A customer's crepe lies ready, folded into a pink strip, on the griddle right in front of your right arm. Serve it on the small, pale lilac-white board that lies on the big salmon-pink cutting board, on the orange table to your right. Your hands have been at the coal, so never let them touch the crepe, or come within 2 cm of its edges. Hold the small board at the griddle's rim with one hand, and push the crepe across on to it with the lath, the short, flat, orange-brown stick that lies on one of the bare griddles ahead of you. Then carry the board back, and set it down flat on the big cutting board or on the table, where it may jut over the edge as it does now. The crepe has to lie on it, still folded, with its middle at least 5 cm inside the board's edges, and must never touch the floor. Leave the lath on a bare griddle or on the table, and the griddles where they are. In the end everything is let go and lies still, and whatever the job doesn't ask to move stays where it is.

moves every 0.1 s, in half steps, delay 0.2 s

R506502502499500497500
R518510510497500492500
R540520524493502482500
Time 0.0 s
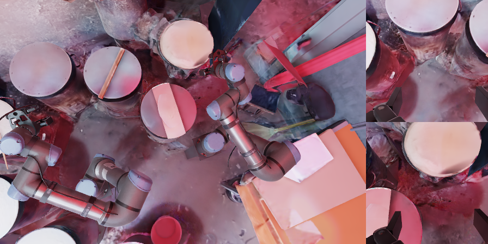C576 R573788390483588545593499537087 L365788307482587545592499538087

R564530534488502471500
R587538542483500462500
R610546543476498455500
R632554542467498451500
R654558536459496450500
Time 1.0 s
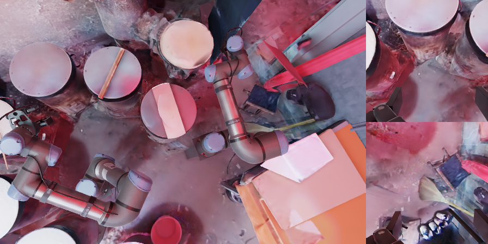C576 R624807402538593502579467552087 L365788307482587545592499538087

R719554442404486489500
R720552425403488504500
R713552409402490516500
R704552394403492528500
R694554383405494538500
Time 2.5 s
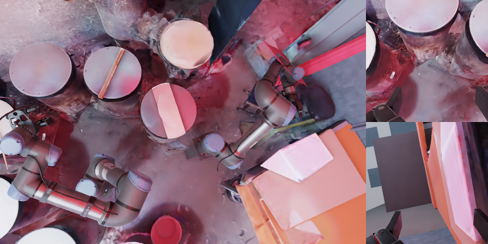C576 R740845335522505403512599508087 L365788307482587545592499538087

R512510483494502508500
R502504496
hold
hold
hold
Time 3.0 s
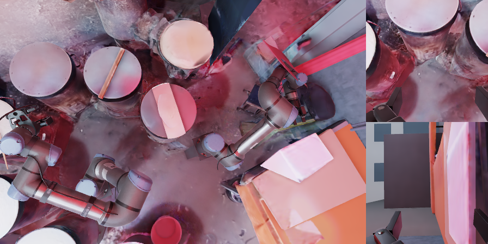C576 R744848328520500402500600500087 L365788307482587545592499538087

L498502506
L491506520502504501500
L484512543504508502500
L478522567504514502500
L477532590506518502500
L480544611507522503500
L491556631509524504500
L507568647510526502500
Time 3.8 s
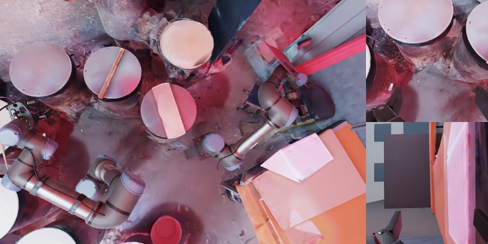C576 R744849328520500402500600500087 L361792321485586550596499530087

L525580659510528502500
L547590664510530502500
L573600664510532502500
L596608657511532500500
L616614646512532498500
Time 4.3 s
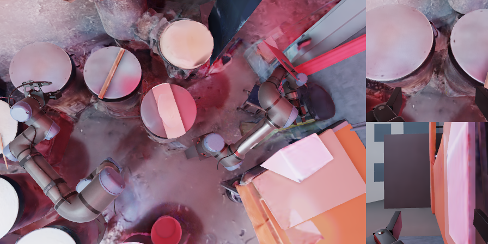C576 R744849328520500402500600500087 L365809355495581559600500508087

L632616629512530498500
L642616611510528498500
L645610588510526498500
L640602569508526497500
L627588548507522499500
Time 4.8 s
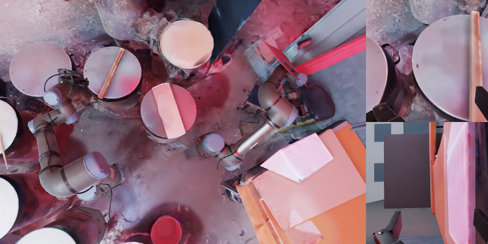C576 R744849328520500402500600500087 L393835386510575565599500484087

L608574533505518498500
L583554520505512498500
L552534511503508499500
L524516504
L506506501
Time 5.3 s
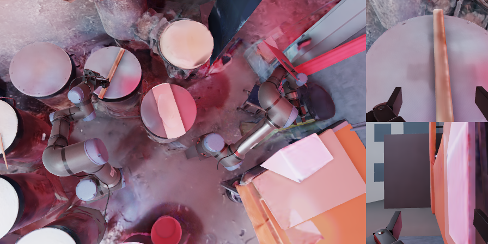C576 R744849328520500402500600500087 L418852395521572567595500469087

hold
hold
hold
R503510493500500500467 L502506505500500500471
R504518486500500500467 L504510511500500500471
R504526480500500500468 L507514514500500500472
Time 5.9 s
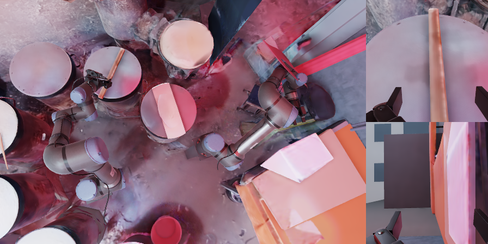C576 R744849328520500402500600500087 L420853396522572566595500469087

R503526482500500500484 L507514514500500500487
R503524482 L505514513
R505524483 L505512513
R503524482 L505512513
R503526482 L507514514
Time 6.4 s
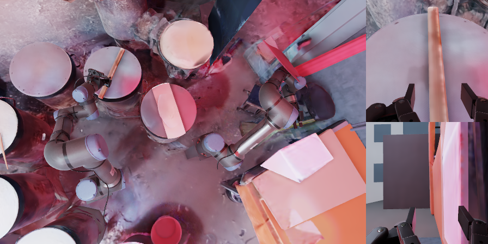C576 R745854324519500402500600500055 L422857398522572566595500468058

R503526482 L506514516
R505524483 L507512514
R505524483 L505512513
R503524482 L505514513
R503526482 L507514514
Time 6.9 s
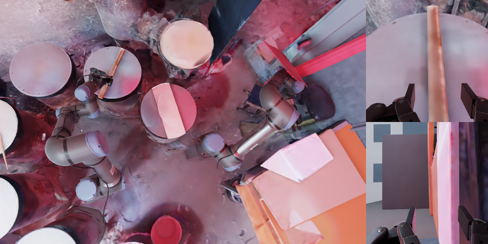C576 R746860320519500402500600500055 L423860401522572566595500468058

R503526482 L507514514
R505524483 L505512513
R505522478 L504514515
R506518476 L504514515
R505518474500502500500 L506514516
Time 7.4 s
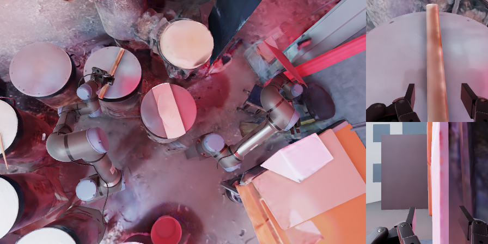C576 R746866316519500402500600500055 L424863404522572566595500468058

R507518475 L505514513
R506516476 L505512513
R506510476 L503512512
R505504474 L505512513
R506502472 L503512512
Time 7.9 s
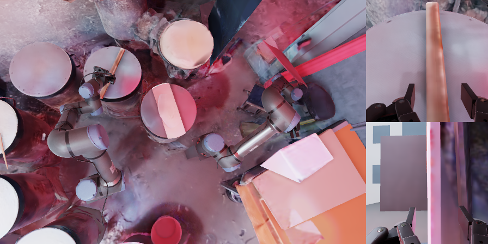C576 R748870310518500402500600500055 L426866407522572566595500468058

R506498476 L503512512
R505498478 L502510512
R506496481 L504510511
R504498485 L503506508
R505496489 L504506506
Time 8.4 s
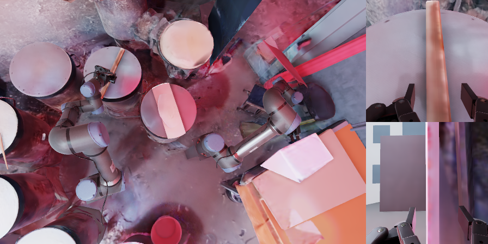C576 R748871304518500402499600499055 L426869410522572566595500468058

R503496488 L501504507
R504496486 L501506507
R503496488 L501504507
R505496489 L502506505
R504496491 L502504505
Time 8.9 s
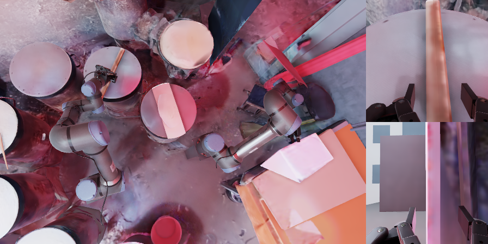C576 R749871301518500402499600499055 L427871411522572566595500468058

R504498491 L500504504
R503496493 L500502504
R502496494 L500502504
R502496494 L500502504
R502496494 L501502503
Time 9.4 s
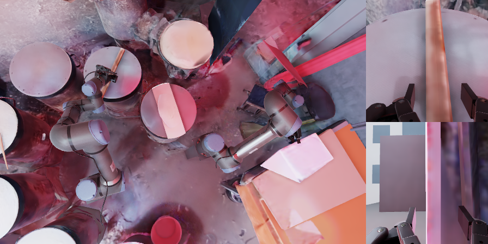C576 R750871299518500402499600499055 L427872412522572566595500468058

R502496494 L501502503
R502496496 L501502503
R502498496 L500502504
R502496494 L500502504
R502496494 L500502504
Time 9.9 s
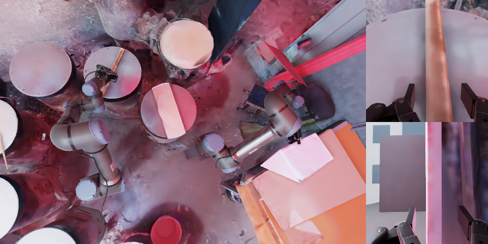C576 R750871297518500402499600499055 L427872413522572566595500468058

R502496494
R502496494 L501502503
R502496494
R504496495 L501502503
R503496499
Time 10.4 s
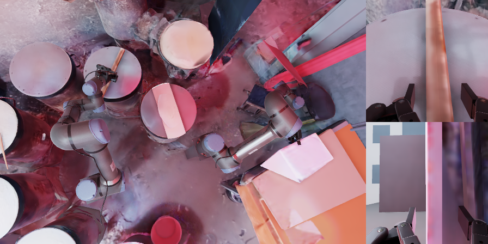C576 R750871296518500402499600499055 L428873413522572566595500468058

hold
hold
hold
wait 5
R500500500500500500460 L500500500501500498460
R500500500500500500460 L500500500501500498460
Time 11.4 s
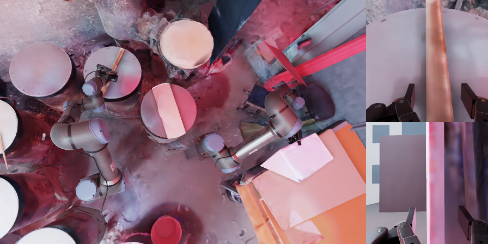C576 R750870296518500402500600500055 L428873414522572566595500469058

R500500500500500500460 L500500500501500498460
R500500500500500500461 L500502500500500500460
R500500500500500500476 L500502500500500500471
R499498502500500500476 L500502500500500500471
R500500500500500500476 L500502500500500500471
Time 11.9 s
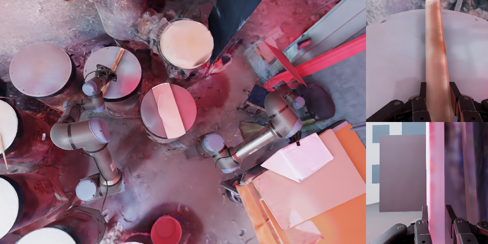C576 R750870296519500402500600500024 L428873414522571567595500468029

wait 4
R498488499 L500490500
R498476499 L500478500
R498466499 L500466500
R500468500498500499490 L499462502
R500468500 L499462502
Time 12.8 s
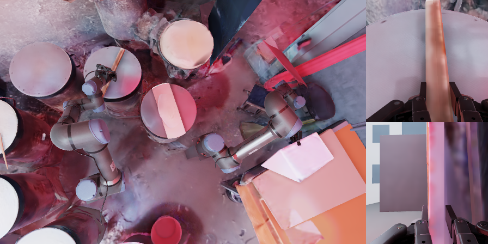C576 R750867296519500402500600500024 L428871414522571566595500469030

R500466500 L499462502
R500466500498500499490 L499460502
R500466500 L499462502
R500468500 L499462502
R500468500498500499490 L499460502
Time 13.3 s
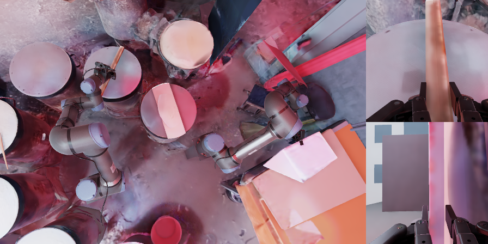C576 R750860296519498402500600498024 L428864413522571566595500469030

R500466500 L499460502
R500468500 L499462502
R500480500 L499474502
R500492500 L499484502
L499492502
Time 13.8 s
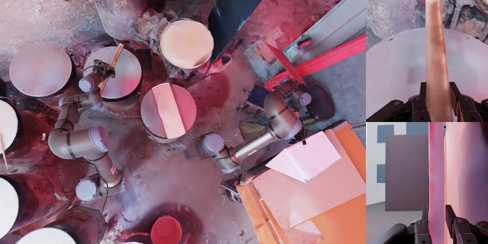C576 R750853296519497402501600497024 L428857413522571566595500469030

L499494502
L499494502
L500496500
L500496500
hold
hold
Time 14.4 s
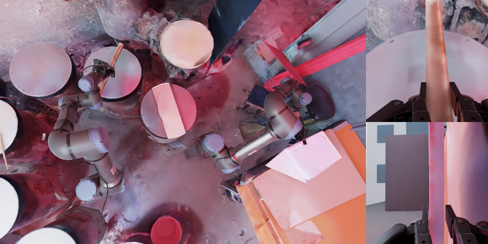C576 R750852296519497402501600497024 L428856414522571567595500468030

hold
R497500501499502502490
R488500502497506501490
R476502505497512501490
R459506509498516499490
R445506516500522500490
R432508521498526499490
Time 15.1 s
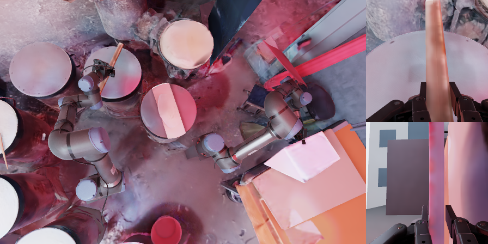C576 R747852297514496401500600496024 L428855414522571567595500468030

R421508527497532501490
R411510536497536501490
R401510547497540501490
R393512556498544499490
R386514567498546499490
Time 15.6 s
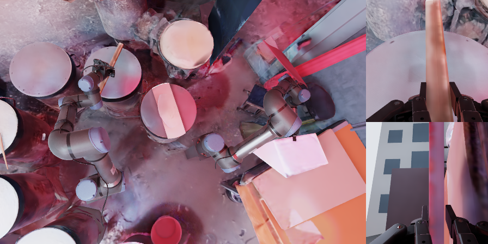C576 R730853303490495401499600495024 L428856414522571567595500468030

R384516578497548501490
R383518591497550501490
R381518604499552502490
R382518613500552500490
R388520624500552500490
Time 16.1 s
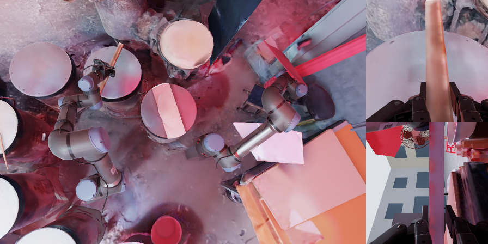C576 R703856320453494412497600494024 L428856414522571567595500468030

R394524631498552499490
R402524636500552500490
R410524640500552500490
R421522643500550500490
R430524642500548500490
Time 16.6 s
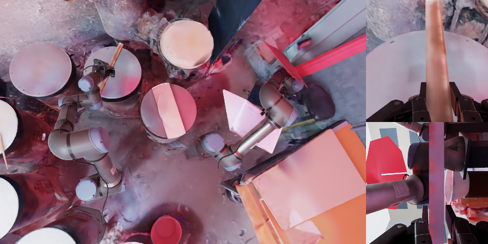C576 R678860349421494439496600496024 L428856414522571567595500468030

R441522638501546498490
R450522631501542498490
R460522624501538498490
R468522615500534500490
R474518600500532500490
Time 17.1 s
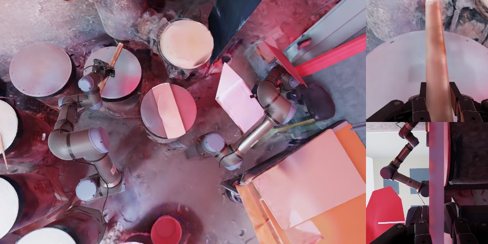C576 R664865381404496471496600498024 L428856414522571567595500468030

R482516583500526500490
R487512566500520500490
R492512549500514500490
R496508531500510500490
R499506513
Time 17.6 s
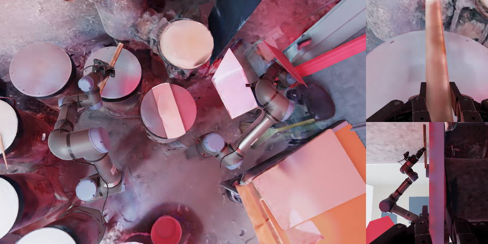C576 R659868401400496493496600500024 L428856414522571567595500468030

R500504504
hold
hold
hold
hold
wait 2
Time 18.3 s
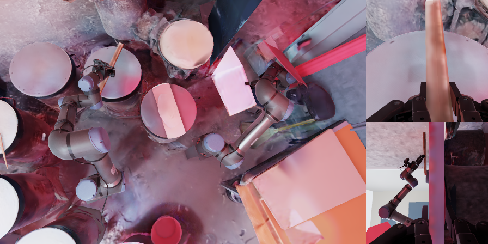C576 R658869404400497496497600500024 L428856414522571567595500468030

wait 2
R494504493 L507498490495504496490
R488506488500502500490 L511494479491506492490
R481508483 L514492471488508488490
R483506484500504500490 L513492471488508488490
R487506486 L511494474490506489490
R486504487501504498490 L512492472490506489490
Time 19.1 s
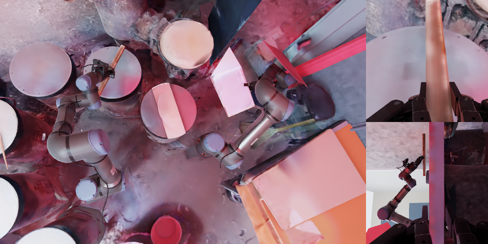C576 R656871402400496497496600500024 L430855410528573562593493465030

R486504487 L514492473490506489490
R485506485500504500490 L514492471490508489490
R485508485 L514492471490508489490
R487506486500504500490 L511492474490508489490
R487504486 L512492472490508489490
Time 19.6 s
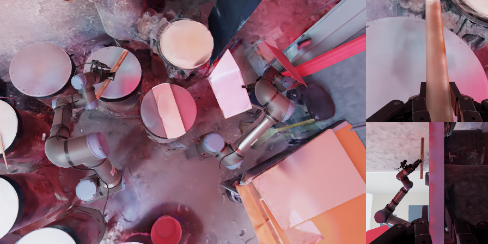C576 R653873399400496499496600500024 L433853404538575553590482461030

R487504486501504498490 L513492475490508489490
R485506485 L514490471490508489490
R485506485500504500490 L514492471488508488490
R486506487 L511490474490506489490
R486506487500504500490 L512492477489506491490
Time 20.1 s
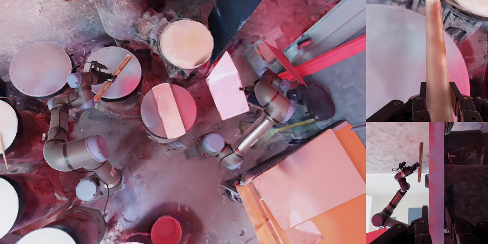C576 R649875395400497501497600500024 L436851397548576544586470458030

R486506487 L511492474489506491490
R485506485501504498490 L514492473489506491490
R485506485500504500490 L513490471487506490490
R487506486 L513492475489506491490
R487506486500504500490 L511492474488506493490
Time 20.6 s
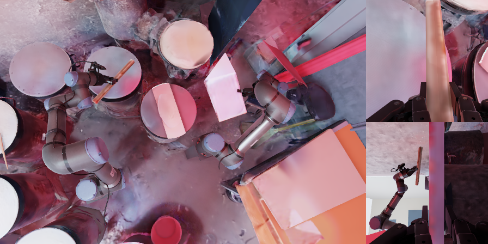C576 R645877392400497503497600500024 L439850390556575534581459457030

R487506486 L514492473488506493490
R485506485501504498490 L514490471486506492490
R486506487 L514492471487506490490
R486506487500504500490 L512494472487504490490
R486506487 L512492472486504492490
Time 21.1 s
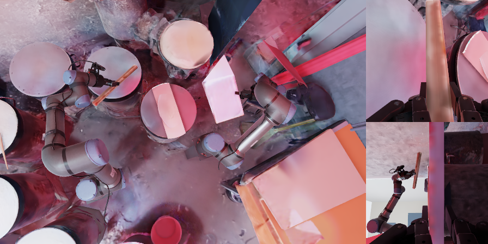C576 R642879389400497506497600500024 L442848384563574523575449458030

R485506485500504500490 L512492472486506492490
R485506485 L514492471486506492490
R485508485500504500490 L514492471487506490490
R487508486500504500490 L512494472486506492490
R487506486 L512492472488506493490
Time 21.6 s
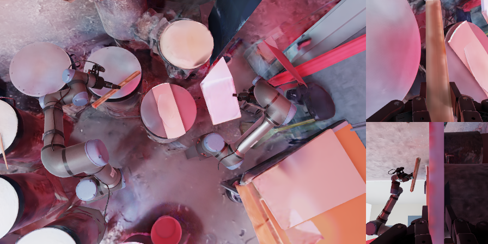C576 R638880386400497508497600500024 L445847377569572512570439462030

R487506486503504499490 L512496472485504494490
R486506487 L514498471485504494490
R486506487500504500490 L514494471485504494490
R486506487500504500490 L515496470485506494490
R491504490 L509498480491504496490
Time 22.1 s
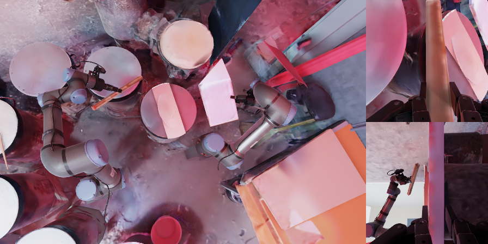C576 R635883382401496510497600500024 L447846370573568501565431467030

R491504492 L510500482491502496490
R491502492 L511500479489502495490
R485504489500504500490 L515498470483504495490
R485504489 L515498470485504496490
R482504490 L513498471485504496490
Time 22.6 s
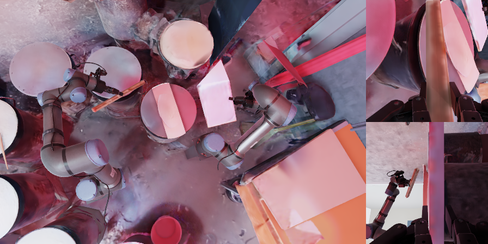C576 R632884380401496512496600500024 L450845364576565493561426472030

R490502493 L509500480489502495490
R491502496 L511498481488504497490
R493500497 L512500477486504496490
R489500495 L515498470485504496490
R491500496 L513498469485504494490
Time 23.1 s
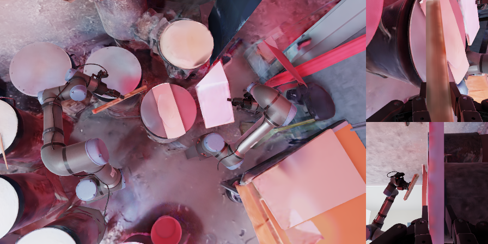C576 R629885378401496513496600500024 L453844359578561484558421478030

R491502496 L513498469485504496490
R493500497 L509500480488502497490
R492500499 L511500481490502498490
R492500499 L511500479488502497490
R490500498 L515500470484502497490
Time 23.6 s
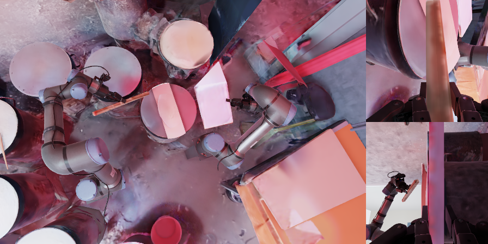C576 R627885377401496513496600500024 L455843352579556476555417486030

R490500498 L513502469484502497490
R490500498 L513502469484502497490
R492500499 L511502474487502499490
R496498498 L511502474487502499490
L514500473485502500490
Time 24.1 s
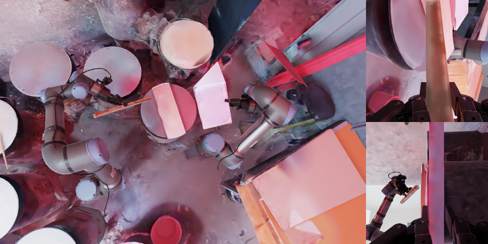C576 R625886377401496513496600500024 L458843346580552469553415494030

L515498470483502499490
L515500470483502499490
L513502471486502498490
L512502472487502499490
L511502474487502499490
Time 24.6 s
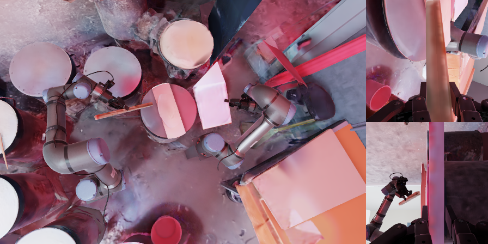C576 R625886377401496513496600500024 L461843340580547462552415504030

L512502472485502500490
L513500469483502499490
L514502467483502499490
L515500470483500499490
L513502475486500498490
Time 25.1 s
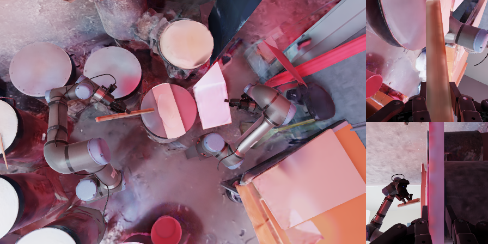C576 R625886377401496513496600500024 L464842333579542456552415512030

L510514487492500499490
L506526496
L506534501
L504522500
L506518501
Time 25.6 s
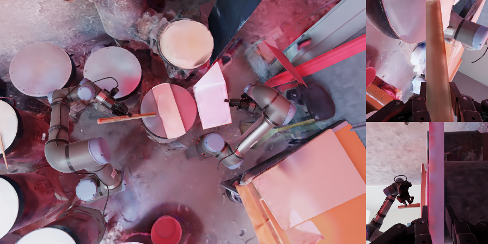C576 R625886377401496513496600500024 L466845330580538453551416518030

L507518503
L512520503
L512516503
L514512504
L515512506
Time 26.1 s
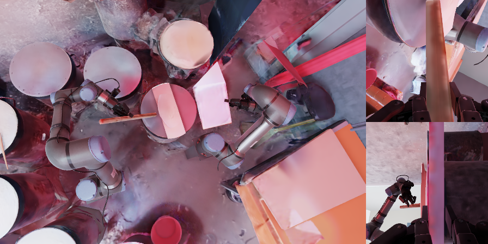C576 R625886377401496513496600500024 L467849330580538453551416518030

L523508508
L528504510
L532500512
L531500513
L528498512
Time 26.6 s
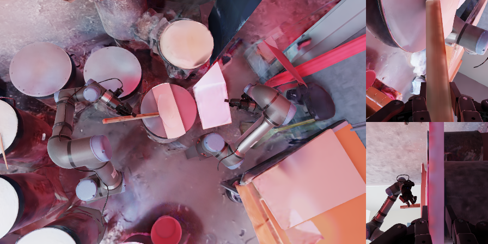C576 R625886377401496513496600500024 L472851332580538453551416518030

L528500512
L528500510
L532500512
L532500512
L528500512
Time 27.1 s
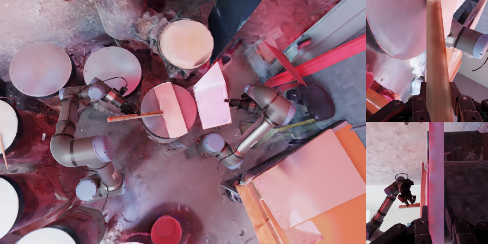C576 R625886377401496513496600500024 L478850334580538453551416518030

L528500512
L526500511
L528502510
L525502508
L523502508
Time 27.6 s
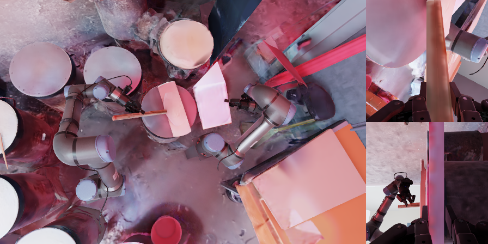C576 R625886377401496513496600500024 L485850336580538453551416518030

L518502508
L515502506
L515502506
L515502506
L515502506
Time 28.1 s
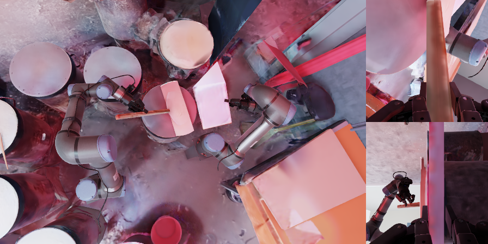C576 R625886377401496513496600500024 L489850338580538453551416518030

L513502506
L511502505
L511502505
L509502504
L509502504
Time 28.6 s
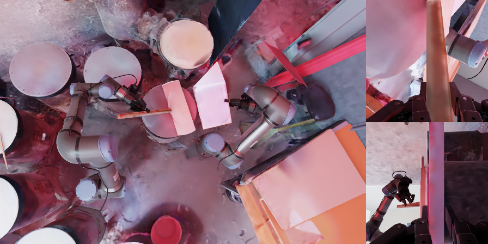C576 R625886377401496513496600500024 L492850339580538453551416518030

L507502503
L507502503
L507502503
L507502503
L507502503
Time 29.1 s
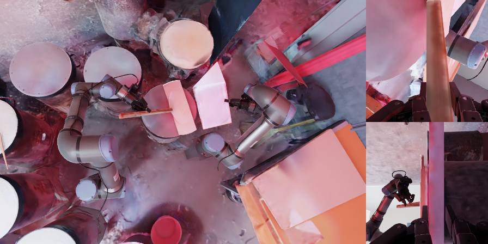C576 R625886377401496513496600500024 L493850340580538453551416518030

L506502502
L506502502
L506502502
L507502503
L507502503
